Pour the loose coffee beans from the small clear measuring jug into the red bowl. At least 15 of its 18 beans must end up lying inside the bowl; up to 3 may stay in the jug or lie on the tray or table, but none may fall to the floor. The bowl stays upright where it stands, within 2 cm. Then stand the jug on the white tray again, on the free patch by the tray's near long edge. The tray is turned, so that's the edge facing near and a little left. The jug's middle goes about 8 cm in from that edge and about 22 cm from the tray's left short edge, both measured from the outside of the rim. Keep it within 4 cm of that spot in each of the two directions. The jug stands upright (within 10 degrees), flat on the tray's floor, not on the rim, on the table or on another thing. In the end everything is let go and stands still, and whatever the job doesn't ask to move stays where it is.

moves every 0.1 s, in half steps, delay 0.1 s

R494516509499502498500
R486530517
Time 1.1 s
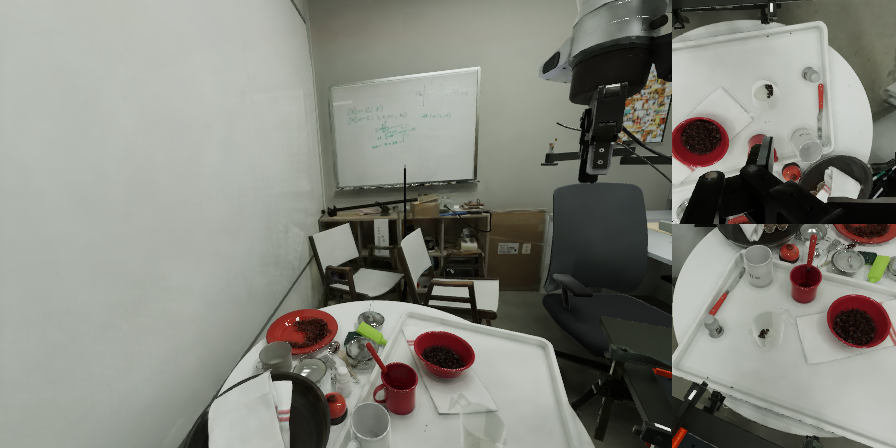C515 R585518342485597482442477422083e697450292

R468570538494506492500
R454604555489510487500
R442632568482514479500
R437648575477516474500
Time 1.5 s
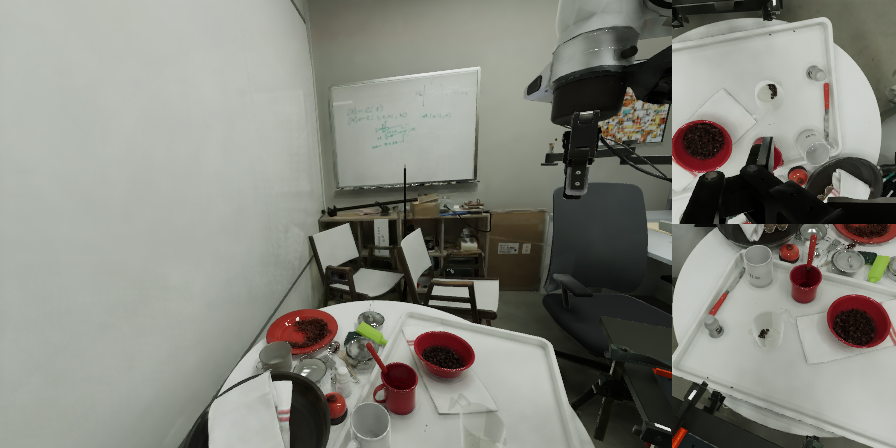C515 R582527347488597481438477425083e690446297

R432652576474518471500
R427650579473520469500
R425648579471520466500
R425648579470522464500
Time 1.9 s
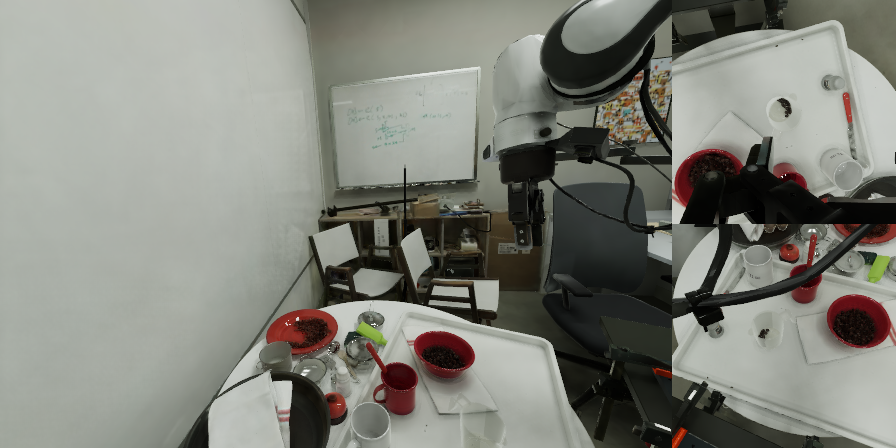C515 R575550355499596470429479433083e665439312

R426650575470524464500
R427652573468526461500
R433654566468526461500
R435654563468526461500
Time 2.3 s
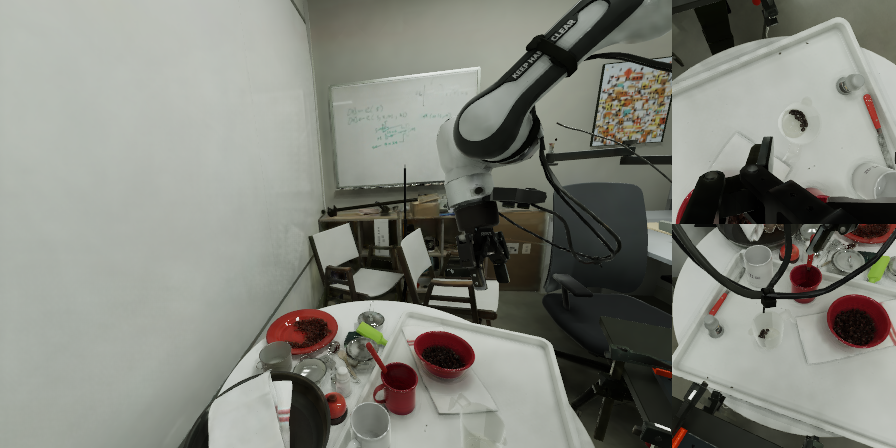C515 R567572365510590457418483445083e636444331

R438656561468524463500
R440658560470524464500
R441662558473522467500
R442666554474520471500
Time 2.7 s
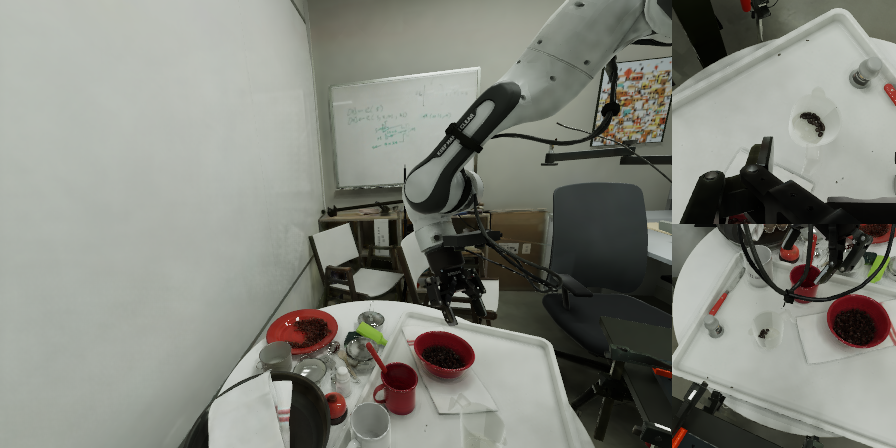C515 R560596372519580444410491457083e613463347

R446654546479516476500
R451642542482514481500
R458606531485510486500
R463572524488508489500
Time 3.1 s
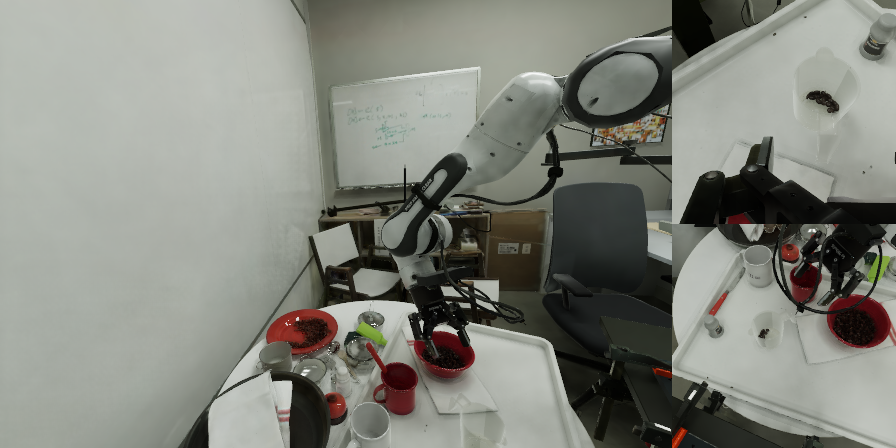C515 R556620378524573436407498464083e601486359

R469534517491506494500
R474508512495504497500
R479492509497504497500
R482486506497504497500
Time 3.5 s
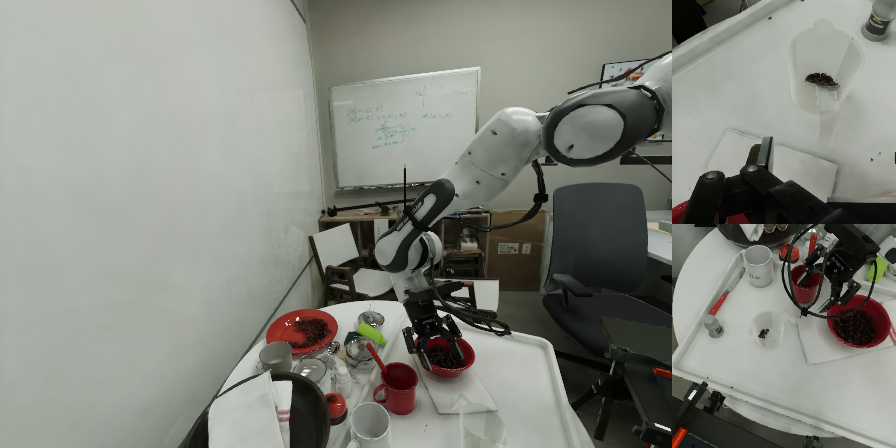C515 R554628380525571434406500465083e598498362

R487488503497504497500
R492490500497504497500
R494494501
R496498501
